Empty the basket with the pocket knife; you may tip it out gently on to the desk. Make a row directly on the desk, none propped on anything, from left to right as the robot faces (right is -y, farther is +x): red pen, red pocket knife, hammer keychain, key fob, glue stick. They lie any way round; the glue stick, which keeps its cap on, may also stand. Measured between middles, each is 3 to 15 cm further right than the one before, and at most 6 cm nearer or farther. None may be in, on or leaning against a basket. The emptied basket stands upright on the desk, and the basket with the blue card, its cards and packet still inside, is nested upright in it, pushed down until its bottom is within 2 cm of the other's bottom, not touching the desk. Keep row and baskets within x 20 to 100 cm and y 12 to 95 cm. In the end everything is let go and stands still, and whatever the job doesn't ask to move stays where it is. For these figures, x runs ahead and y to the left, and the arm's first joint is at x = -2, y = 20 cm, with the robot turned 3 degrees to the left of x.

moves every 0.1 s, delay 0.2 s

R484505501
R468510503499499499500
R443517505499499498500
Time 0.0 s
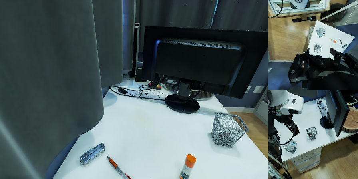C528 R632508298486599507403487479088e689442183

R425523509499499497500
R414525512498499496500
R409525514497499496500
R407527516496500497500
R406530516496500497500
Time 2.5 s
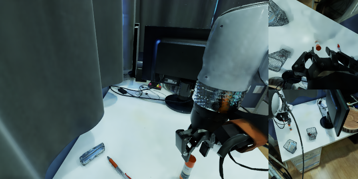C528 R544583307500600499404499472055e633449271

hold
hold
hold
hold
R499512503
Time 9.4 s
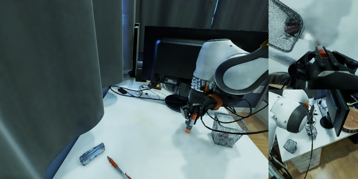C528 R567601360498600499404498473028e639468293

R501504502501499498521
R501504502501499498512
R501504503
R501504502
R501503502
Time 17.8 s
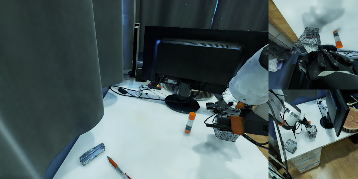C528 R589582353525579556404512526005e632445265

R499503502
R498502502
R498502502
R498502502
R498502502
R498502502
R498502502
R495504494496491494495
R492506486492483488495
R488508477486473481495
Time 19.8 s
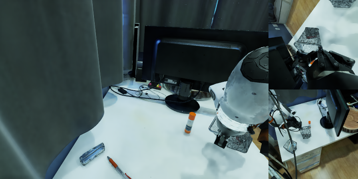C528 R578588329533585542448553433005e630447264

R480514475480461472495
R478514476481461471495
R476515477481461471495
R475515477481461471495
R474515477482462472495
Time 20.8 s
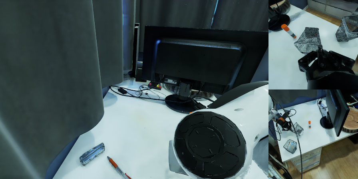C528 R566596307554574541556506417005e614462264

R497508514512497483495
R501505519512498486495
R503501521512498488495
R504498521512498489495
R504496519512498489495
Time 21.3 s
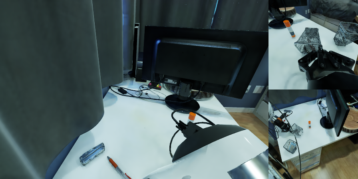C528 R566599306567556548560496420005e604476261

R504495518512497488495
R504496517513497488495
R504496516513497488495
R503497516513497488495
R503497516513497487495
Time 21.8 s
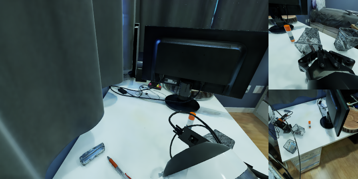C528 R571599310575542552559493420005e600483259

R502497517514497487495
R502497516514497487495
R501497516514496488495
R497498513511496492495
R494498511508496495495
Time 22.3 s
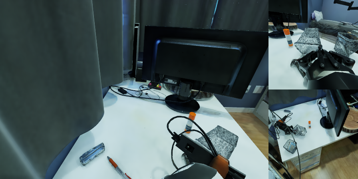C528 R576599312580524555558491419005e597493257

R492497510507496498495
R491495509506497499495
R492495509506497499495
R492495509505497499495
R494498507504497499495
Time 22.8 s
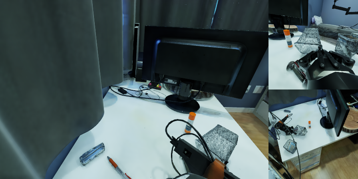C528 R577599314581517556558491419005e595498255

R496500504503497500495
hold
hold
hold
hold
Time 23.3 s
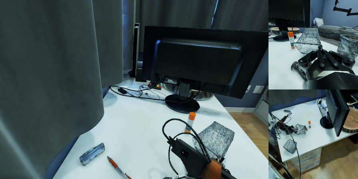C528 R575598316579514560561493421005e595498254

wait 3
R508492503495502510495
R515484507491502520495
R522477512494508532495
R530469512499515541495
R532470508508522543495
R530476502515526542495
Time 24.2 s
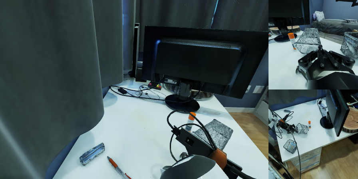C528 R575597320577529557559503419005e598489258

R526484497519529540495
R522492495521530538495
R519494497523531537495
R518494500523531537495
R517492503523532537495
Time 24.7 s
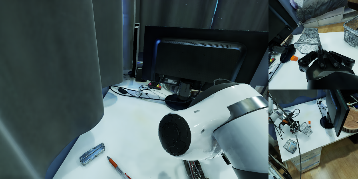C528 R582589327572555543518545412005e611466265

R517490504523532538495
R516489505523532538495
R515488505523532538495
R514488504523532538495
R513488505523532537495
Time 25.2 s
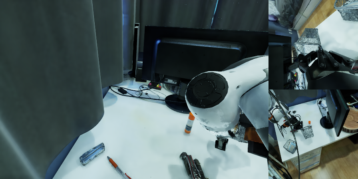C528 R586588333559571538460567437005e620456265

R512488507524532537495
R511488509524531537495
R510489509524531537495
R509489509523531537495
R508495506521528534495
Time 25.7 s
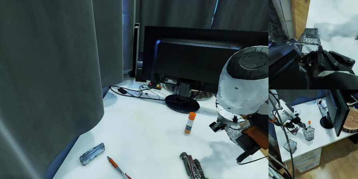C528 R588585340541580544416551485005e628447263

R506501504519525531495
R504511498512517522495
R502519493506510514495
R500520491501504507495
R499519492499501504495
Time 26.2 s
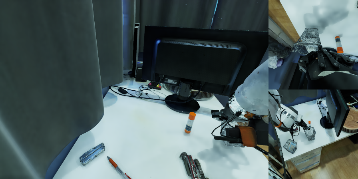C528 R591584346528578556404517524005e631445262

R498514494
R497509496
R497506497
R496505498
R496504498500499502527
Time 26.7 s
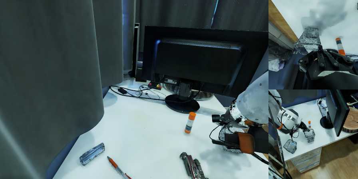C528 R592589344527579555405514527005e629446262

R497504498500499501527
R499503498500499501524
R499503498499500501514
R501502499499500500505
R501501499
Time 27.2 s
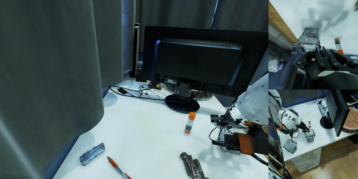C528 R591589344525579556404512526029e629446262

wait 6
R499487495
R497474491
R499455482497504502500
R502438473495507503500
R514446453488517507500
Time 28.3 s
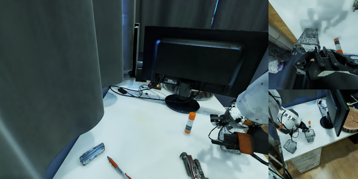C528 R590588344525580554404511527032e630445261

R524461436482525510500
R532478425477531513500
R535488421475533514500
R535493421474534515500
R534493421474534515500
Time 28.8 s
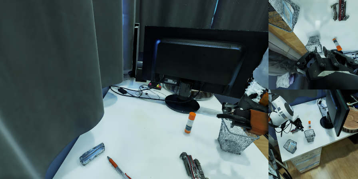C528 R590576327524592531415504553032e642436253

R530492428477530514500
R527492435480526512500
R520492454487516508500
R515492470493508504500
R510493482497502501500
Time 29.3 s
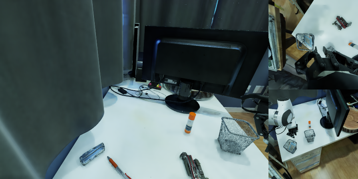C528 R598576303509599495443510582032e653430247

R506494488
R505496490
R505496491
R505496493
R504496495
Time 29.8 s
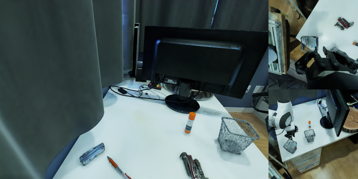C528 R599575298506599491447511584032e657429244

R503497497
R501498498
hold
hold
hold
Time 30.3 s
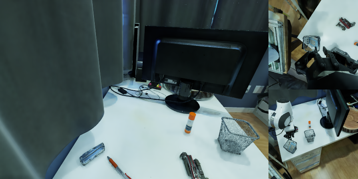C528 R601574297506599490446512583032e658428243

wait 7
R498517503
R497532504
R496543505
R495548507501501500500
R496538505
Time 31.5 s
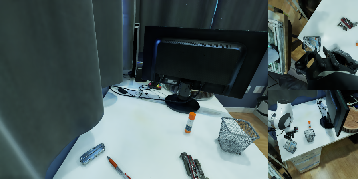C528 R601577296507599489446513583032e656429244

R497525505
R495513506
R494504506
R494501507502500502500
R494501506502500502500
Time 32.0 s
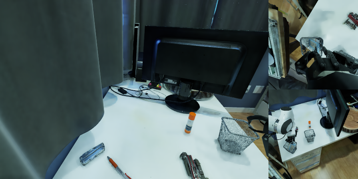C528 R602588295509599488447515584032e649432251

R494501506
R495501506
R496501505501500502468
R497502504501500501468
R498502502501500501472
R499502501500500500483
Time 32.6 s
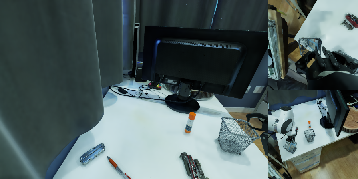C528 R601588297507599489447513584022e648432251

R500502500500500500493
R500501499500500500495
R500501499500500500495
R500501499500500500495
R501501499
R500501499
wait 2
R501486499
R501470499
R501448499
R502427499
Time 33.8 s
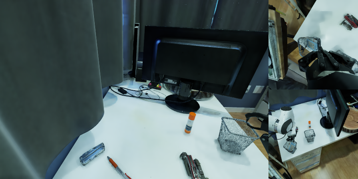C528 R600588297506599490447512584005e649432250

R502412504500497499496
R505406508501495499495
R503417527501486499496
R500432544501476499495
R496458563500467498495
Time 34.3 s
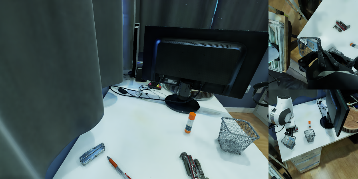C528 R597567300505599490443511581005e659428243

R493480576500462496495
R490496584500459495495
R487506587500457494495
R488508579499461494495
R489505571499466494495
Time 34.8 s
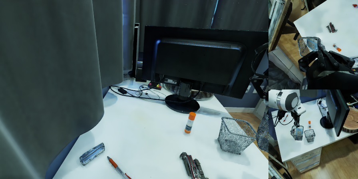C528 R593554322506600496413507550005e658429246

R495499548499478495495
R500493529500488495495
R504488514500494496495
R507484506500497496495
R509483503500498496495
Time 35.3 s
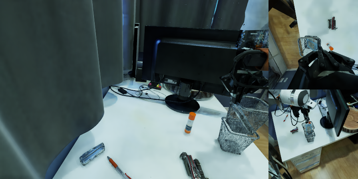C528 R588560342508600498402509518005e646436259

R509484503500499496495
R508486502501500497495
R507489500
R505493498
R503497496
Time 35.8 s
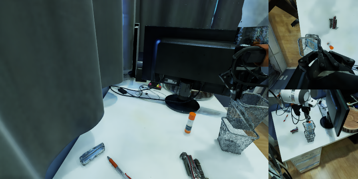C528 R589557343511599498402511516004e646436260

R501500496
R501502497
R501503497
R501502498
hold
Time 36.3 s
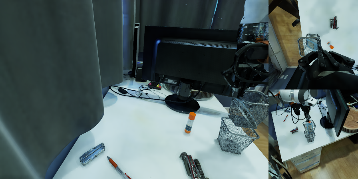C528 R590555343512599498402512516005e647436259

hold
hold
hold
hold
R499501502
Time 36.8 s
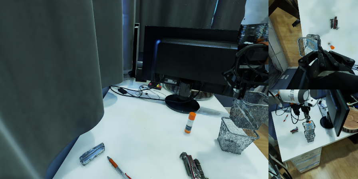C528 R591556342512599498402512517004e647435259

R499501502
R499501502
R499501501
hold
hold
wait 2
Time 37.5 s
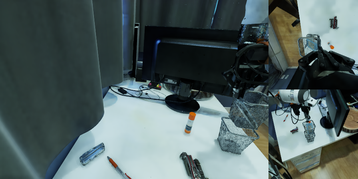C528 R591556343512599498402512517004e647435259

R501514503499505500496
R502527505499509501496
R500543506499509501496
R497555507498506501496
R495561507498504501496
R493561507498503501495
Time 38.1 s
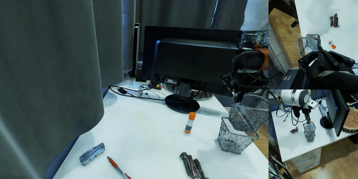C528 R592561343512599498403512522004e646437260

R494554505
R494546504
R495532503
R495521502
R495512502
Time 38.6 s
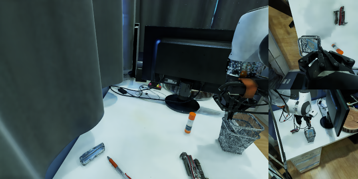C528 R592581344512599498404512524004e639443268

R495507501
R496506501
R496506500
R496506500498501501519
R496506500498501501519
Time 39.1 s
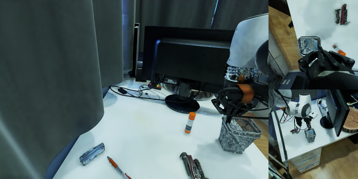C528 R592584344512599498404512524004e638445269

R496506500498501501518
R496506500498501501514
R496506501
R496506501
R497504502
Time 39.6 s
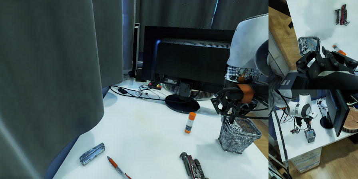C528 R592584344512599497404512525023e637445269

R497502502
R498500502
hold
hold
R501499499
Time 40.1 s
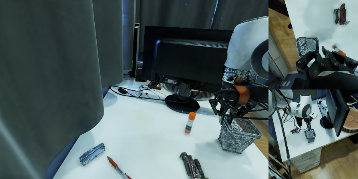C528 R591586344511599497404511526023e637446270

R502484498
R502469497
R489462484500498501500
R476459470500496502500
R461473453500493503500
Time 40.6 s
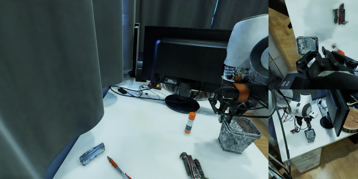C528 R590583345511599497404511525023e637446270

R452489440500492503500
R450509434500492503500
R450522436501492503500
R453535444502493504507
R455545451502493505507
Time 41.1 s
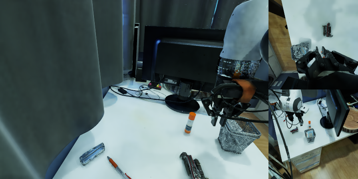C528 R571577330506600497401506513023e636443264

R463549462502494504508
R469549470502495504500
R482534483502498503500
R490519494
R495506501
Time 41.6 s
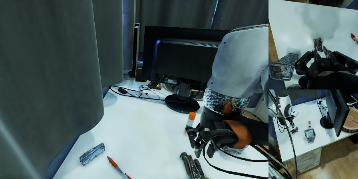C528 R555592312501600498400501502034e627448263

R497499503502502501500
R498497502502502500500
R499498501
hold
hold
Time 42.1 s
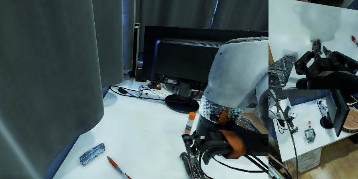C528 R553596311500600498400500501034e625451264

hold
R502499501
R502499501
R502499501
R502499501
